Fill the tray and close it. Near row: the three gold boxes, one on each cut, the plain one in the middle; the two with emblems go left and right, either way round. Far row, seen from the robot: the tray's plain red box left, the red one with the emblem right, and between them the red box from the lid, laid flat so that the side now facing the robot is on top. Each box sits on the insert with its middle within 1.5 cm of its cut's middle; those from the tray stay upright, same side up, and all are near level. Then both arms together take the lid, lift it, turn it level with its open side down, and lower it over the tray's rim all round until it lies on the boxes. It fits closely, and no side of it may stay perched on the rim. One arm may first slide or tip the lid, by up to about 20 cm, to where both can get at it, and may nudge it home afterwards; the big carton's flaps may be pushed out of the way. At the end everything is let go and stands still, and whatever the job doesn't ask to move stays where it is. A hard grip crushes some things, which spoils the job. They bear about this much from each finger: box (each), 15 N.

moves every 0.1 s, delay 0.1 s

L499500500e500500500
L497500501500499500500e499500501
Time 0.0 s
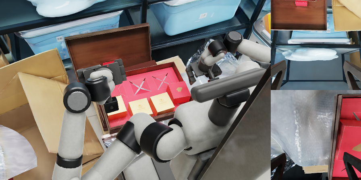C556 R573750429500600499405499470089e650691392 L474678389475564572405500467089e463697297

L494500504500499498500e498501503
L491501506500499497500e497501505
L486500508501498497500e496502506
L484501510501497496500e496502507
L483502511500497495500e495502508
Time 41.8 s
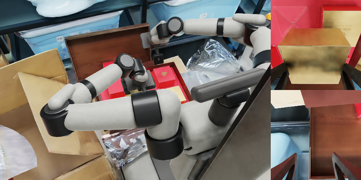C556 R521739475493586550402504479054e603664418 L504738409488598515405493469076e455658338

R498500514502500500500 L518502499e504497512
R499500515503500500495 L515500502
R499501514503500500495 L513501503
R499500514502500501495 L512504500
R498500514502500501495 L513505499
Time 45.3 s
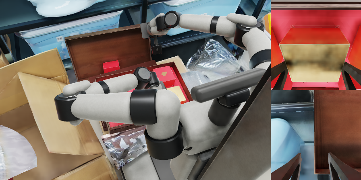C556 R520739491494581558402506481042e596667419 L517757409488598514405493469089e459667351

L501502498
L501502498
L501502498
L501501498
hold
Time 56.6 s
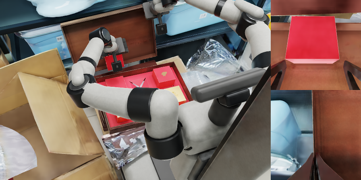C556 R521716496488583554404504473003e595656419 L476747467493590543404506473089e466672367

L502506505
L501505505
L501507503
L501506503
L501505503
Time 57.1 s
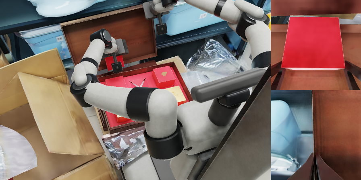C556 R521716496488583554404504473003e595656419 L476750468494590543404506473089e467675369

L501504504
L501505503
L501504502500500500495
L501501501500500500495
L501500500500500500495
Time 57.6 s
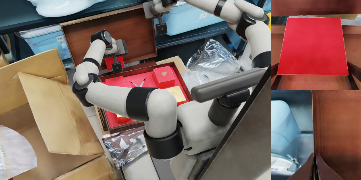C556 R521716496488583554404504473003e595656419 L476752469494590543404506473086e468676370

L501499500501500500495
L500499500500500500495
L501500500500500500495
L499500501500500500495
L499500500500500500495
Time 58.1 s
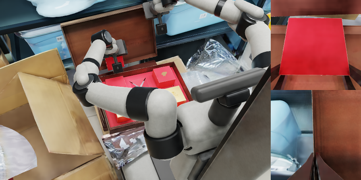C556 R521716496488583554404504473003e595656419 L476752469494590543404507473078e468676370

L499499500500500500495
L499499500500500500508
hold
hold
hold
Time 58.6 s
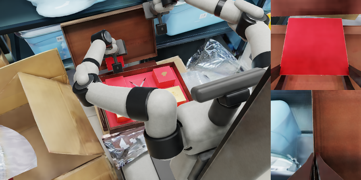C556 R521716496488583554404504473003e595656419 L476752469494590543404507473077e469676371

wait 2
L504486501499499500500
L507471502497499501500
L521464506493499504500
L533463510491498506500
L544472506490500504500
L542477499489500502500
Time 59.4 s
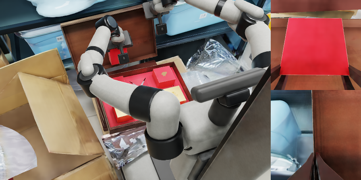C556 R521716496488583554404504473003e595656419 L484741470489594532405499470077e473669375

L523487497492499502500
L516496486493500501500
L517503473491500499500
L514503474492499499500
L510500476493498500500
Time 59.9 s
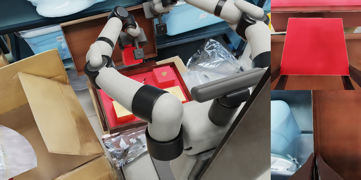C556 R521716496488583554404504473003e595656419 L498737463491598517404496471077e477665378

L511501471491498499500
L512503472492499499500e492500492
L510506472493499499500e490502490
L510511468493499498500
L506513473494499499500
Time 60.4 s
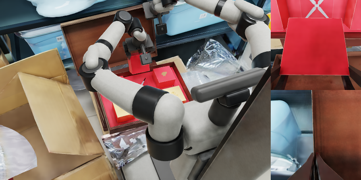C556 R521716496488583554404504473003e595656419 L506737450494600505404496471077e474663375

L504517474496499500500
L505520472497498500500
L505520474497499500500
L503520480497499500500
L502520482
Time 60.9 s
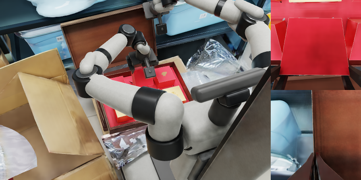C556 R521716496488583554404504473003e595656419 L509745438495600499405495470077e470665370

L500521490
L496520499
L493516510
L498513515
L501509510
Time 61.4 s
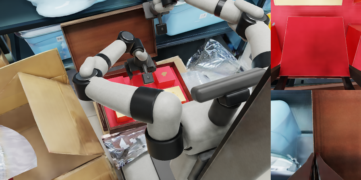C556 R521716496488583554404504473003e595656419 L506753439494600498405493469078e470669370

L502512505
L501514504
L501515504
L503511500
L504510498
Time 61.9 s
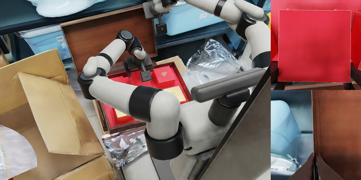C556 R521716496488583554404504473003e595656419 L505756443494600499405494468077e472672373

L503511498
L502512498e500512501
L502512497e500512500
L502512496
L501510497
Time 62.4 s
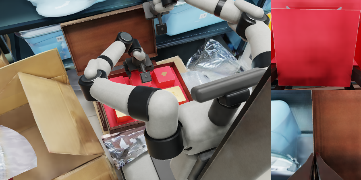C556 R521716496488583554404504473003e595656419 L505760443495600499405495469077e472675374

L501509498
L501506497499500500514
L502504498499500500513
L501503498499500500508
L501502498
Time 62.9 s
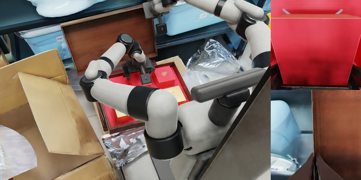C556 R521716496488583554404504473003e595656419 L505762443494600498405494469089e473677374

L502502498
L501502498
L502502499
hold
hold
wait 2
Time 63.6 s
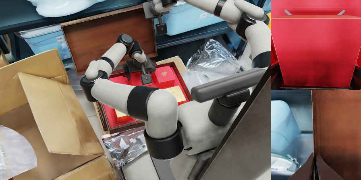C556 R521716496488583554404504473003e595656419 L506762443495600497405494469089e473677374

L500494500
L500488500
L500484500
L499481501
L497488501
L496488500
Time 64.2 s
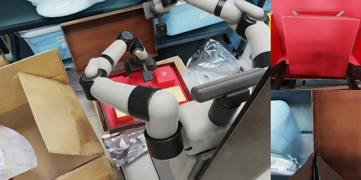C556 R521716496488583554404504473003e595656419 L507757443495600498405495469089e473674374

L498486499
L498482500
L498483501
L497489500
R500499497501499500497 L492492497501499500500
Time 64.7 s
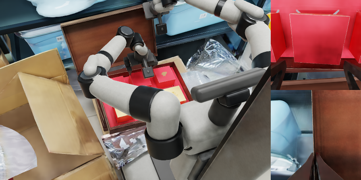C556 R521715496488583554404504473003e596656418 L507751443495600497405495469089e472670373

R499498494502499501497 L488493494501498499500
R499499492503499501497 L484492493501497498500
R502501494 L488494495501497498500
R504501496502500500497 L490494495501497499500
R503501496 L490493494501497498500
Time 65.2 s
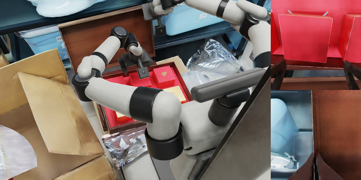C556 R520714493485581557404502471003e599656418 L502748440497600498406497466089e468668369

R502501495503500500497 L487492493501497498500
R502501495 L485492493501496498500
R503501495502500500497 L486492493501496498500
R504500497503500500497 L487492493501497498500
R503501496 L486493494501496498500
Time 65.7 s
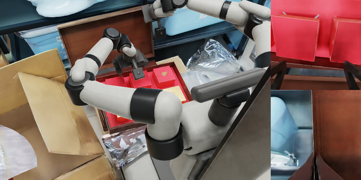C556 R519714491483579559404502471003e601655417 L497746437501600499408500462089e465666364

R503502496502500499497 L488493494501497498500
R503501496503500500497 L489493494502497498500
R503500495504500500497 L489492494502497498500
R503501495504500500497 L487492493501496498500
R503501495503500500497 L486492493501496498500
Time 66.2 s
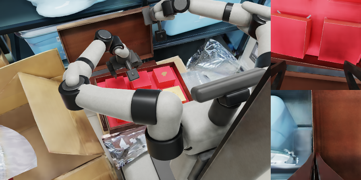C556 R519713488482576562404501471003e604655417 L491743434504600501410504457089e462663359

R504500496503500500497 L487491493501497498500e493497486
R504501496504500500497 L487491493501497498500e493498486
R503501495504500500497 L487492494502496498500
R503501495503500500497 L487495492501497498500
R503501495504500500497 L488494494501497498500
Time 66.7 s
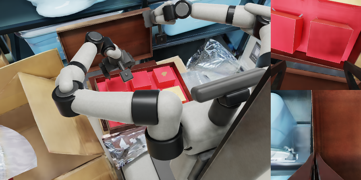C556 R519713486480572566404501470003e607655416 L485740431507600503412507453089e459661353

R504501495505500500497 L489493495501497497500
R504502494505500500497 L488492495502496497500
R503502494505500501497 L487491495502496497500
R503502494505500501497 L487491494501496498500
R503503494504500501497 L487491495501497498500
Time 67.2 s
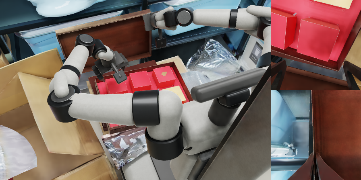C556 R519712483478565572405501470003e611655415 L479738427511599504416511447089e457659347

R503504494504500501497 L487491495502497497500
R503504494504500500497 L489491496502497497500
R504506494504500500497 L487492496502496498500
R504506493504500501497 L487492496502496498500
R504506493504500501497 L485490496502496498500
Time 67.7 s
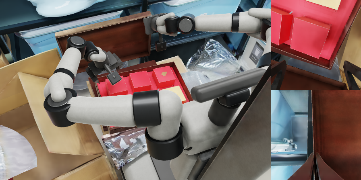C556 R519712480476560576405501469003e613655414 L474735425514599506418515444089e456657344

R504506493504500501497 L485490496502496497500
R503506494504500501497 L485491497502496497500
R503506493505500501497 L485491497502496498500
R503506493505500501497 L486492496501496497500
R503506493503500501497 L487493496501496497500
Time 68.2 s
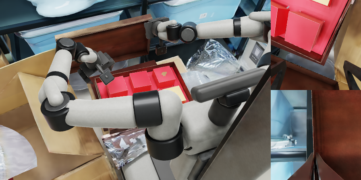C556 R519712477473552581405500469003e615656414 L467732422518598509423520440089e456655340

R503505494504500501497 L486493497502496498494
R503505495505501501497 L487493497502496497494
R503508494504500501497 L485493497502496497500
R503508493504500501497 L485493497502496497500
R502506493505500502497 L485493496501496497500
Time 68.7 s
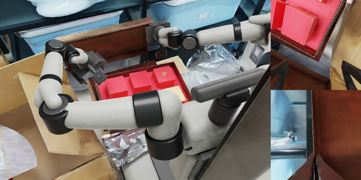C556 R519713475472545585405500469003e616658413 L461729421521597512427524436083e455654337

R502506493505500502497 L485492497501495497500
R503506493504500502497 L485492497502495498500
R503507493503500501497 L487494497502496498500
R502506495504500501497 L487494497502496497496
R502507495504500501497 L486493497501496497500
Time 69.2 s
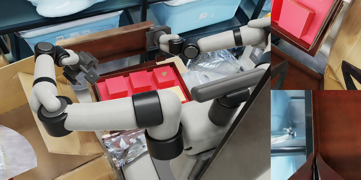C556 R520714473470537588405500468003e617661413 L454727419524596515433528432082e455654336

R502508494504500502497 L485492497501496497500
R502508494504500502497e503513501 L484492497502496498500
R501508495504500501497 L485494496502496498500
R500507494504500502497 L485494496501496497500
R501505495505500502497 L485493497501495497500
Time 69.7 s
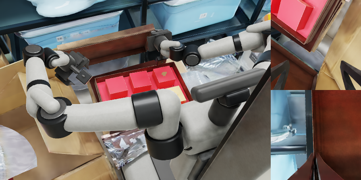C556 R520716472469530590405500468003e617664414 L448724418527595518438532429079e455654335

R500507494504500502497 L487493498502496498500
R501508495503500501497 L488494497501497498496
R500507495503500501497 L485494496501496498496
R500506496 L484493497502496498500
R500507496502500501497 L486493497501496497500
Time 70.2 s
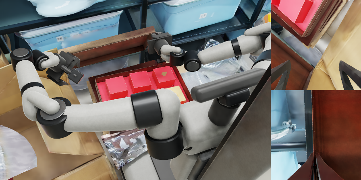C556 R520717470469522592405499468003e617667414 L441722416530593522444536425075e455654335

R500506495503499501497 L485493497501496497500
R500507495503499501497 L486494497501496498500
R500507495503500501497 L489494499502497498500e497505499
R500506495 L489495498501497498500
R500507495502500501497 L488497496500497498495
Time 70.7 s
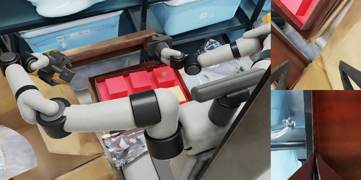C556 R520719470468517593405499468003e616669414 L435718415532591527450540423075e454655335

R500506495 L488498495500497498495
R500506495501500501497 L491495499501497498500
R500505496e494497501 L493495500501498498500
R499505496501500501497e492496501 L492495500501498498500
R499502497502500501497 L492495500
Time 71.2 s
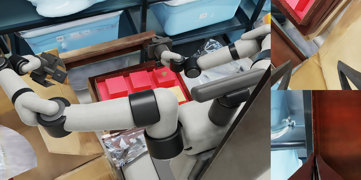C556 R520720469468515593405499467003e615670414 L429717413534590528456542421070e454657337

L494497500501499499500
R499500497 L496497500501498499500e498504498
R500502496501499500497 L496497500
R500503496e493495501 L495498498500499499500
R500503498501500500497e492494501 L492498498
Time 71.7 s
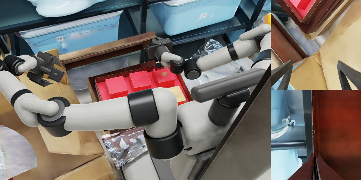C556 R521721468467512594406498467003e613670415 L426716412535589530459543420070e453659338

R498499500 L496497500501499499500
R498497500502500501497 L498497502e498504498
R500499499 L496497500501498499500
L496499498
R500502499e494496501 L495499497
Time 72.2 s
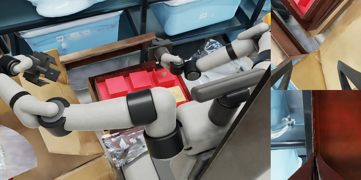C556 R520721468467511594406499467003e611669415 L424715413536588532461545420070e453660338

R500501499501500501497e492495501 L495498498500498499500
R499500500502500502497 L498498500
R500501499504500502497 L501498502
R500505498504500502497 L501499502
R501508497 L500499501e498504496
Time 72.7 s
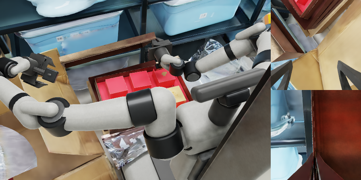C556 R520721468467505594406499467004e609669415 L422715412536588532463545419070e453661338

R501506498e494496501 L500499501e498504496
R500503498e494494500
L497500497
L498499499
hold
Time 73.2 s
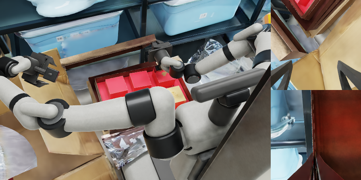C556 R520723467467506594406498467004e608669416 L423715412536587533463546419070e452661338

hold
hold
hold
hold
hold
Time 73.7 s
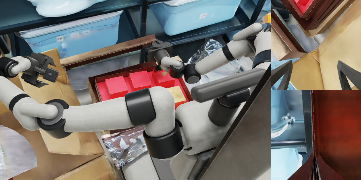C556 R520723467467506594406498467004e608669416 L423715412536587532462545419070e452662338

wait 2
L500500502e499502500
L501502507502497497500e498507499
L502504514504494494500e497513496
L502507517505491491500e496519494
L501508519506488489500e495524491
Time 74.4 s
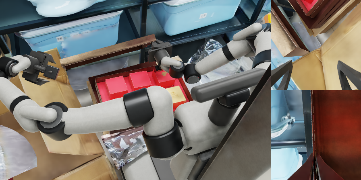C556 R520723467467506594406498467004e607669416 L423714416538584538470550419070e452665337

L499509518505486488500e495527488
L497509516504485488500e496529486
L496509512504485488500e498529484
L496508508503485488500e499527482
L497509503502486489500e501525481
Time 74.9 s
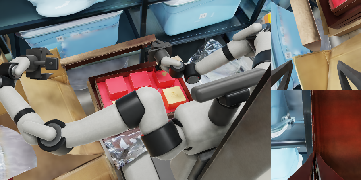C556 R520723467467506594406498467004e607669416 L421715426541572556501561421070e450678330

L499509501501488491500e502522481
L500509499500489493500e503519483
L501509498499491494500e503516485
L502507497499494495500e502511489
L501506498500496497500e502506493
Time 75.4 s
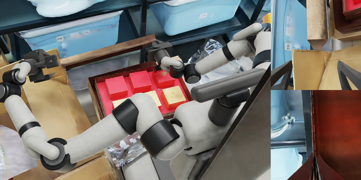C556 R520723467467506594406498467004e607669416 L421717426539566564526559424070e450687322

L500503500e501502497
hold
hold
hold
L499498501
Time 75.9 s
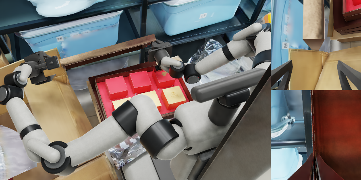C556 R520723467467506594406498467004e607669416 L421718426538566565527559424070e451688321

hold
hold
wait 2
L507503505
L514505509
L512505506
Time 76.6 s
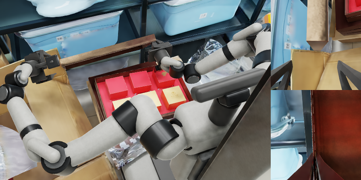C556 R520723467467506594406498467004e607669416 L422717427538564566528560425070e451688321

L509507503498500500492
L508506503498500500492
L511504504
L506503502
L505504501
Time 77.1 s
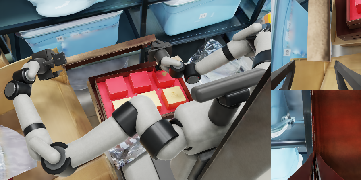C556 R520723467467506594406498467004e607669416 L428718430539564566528559425061e451689320

L505504501
L506503501
L505502501
L504501501
L504501501
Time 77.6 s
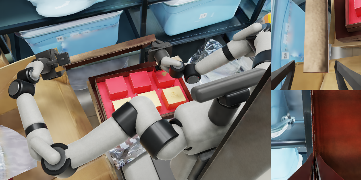C556 R520723467467506594406498467004e607669416 L431719431540565565528559424061e451689319

L502501500500500501460
L500501500500500501460
L499501500500500501460
L499501500500500501471
L499501500500500501471
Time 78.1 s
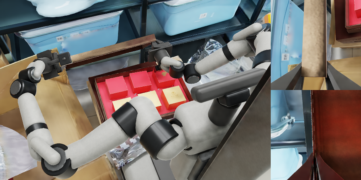C556 R520723467467506594406498467004e607669416 L431719431539565565528559424030e451689319

L499501500500500501471
hold
hold
hold
hold
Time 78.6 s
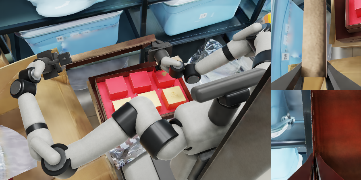C556 R520723467467506594406498467004e607669416 L431719431539565565528559424030e451689319

R501500500500500499515
R501500501500500499515
R501501501500500499512
R501502500
R501502500
R501502500
